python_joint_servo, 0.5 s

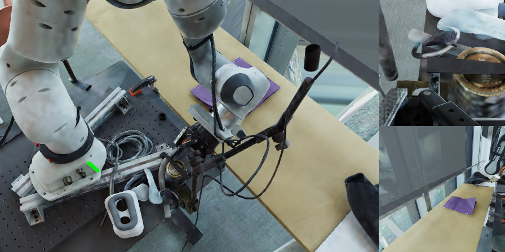R joints -6 31 -19 -131 -17 107 -16, 211 -212 173, -85 -4 -52, -4 100 0, 70. Camera 15 -503 990, 32 41 -86, 79 -62 0
arm.servo_j([-0.107, 0.544, -0.323, -2.284, -0.292, 1.872, -0.281])
arm.gripper.move(0.070)

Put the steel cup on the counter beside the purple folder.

arm.servo_j([-0.115, 0.543, -0.334, -2.334, -0.290, 1.854, -0.291])
